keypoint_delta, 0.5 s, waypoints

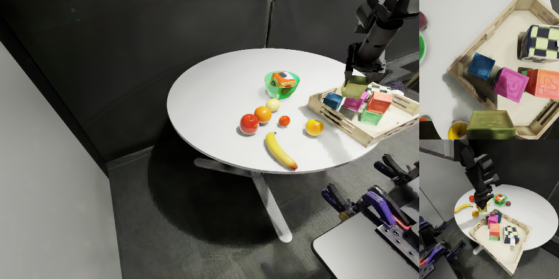R 444 381 593, 14 93 35, 92 1 -38, 45. Camera 559, -6 71 70, 100 8 0

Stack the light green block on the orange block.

R617488516559502477473500505
